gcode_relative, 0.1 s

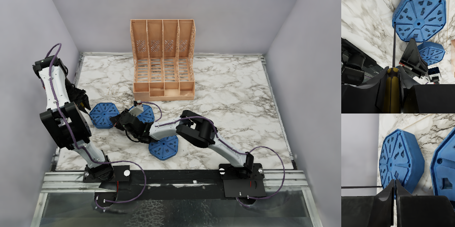R 263 297 44, 72 61 -33, 5 -52 -85, 0. L 241 387 179, -3 -6 -100, 90 -44 0, 17. Camera -217 57 967, 48 -4 -88, -3 -100 3

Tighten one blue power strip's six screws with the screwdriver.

T2 G91 G1 X0.0 Y0.0 Z0.0 A0.0 B0.0 C0.0 S0.4
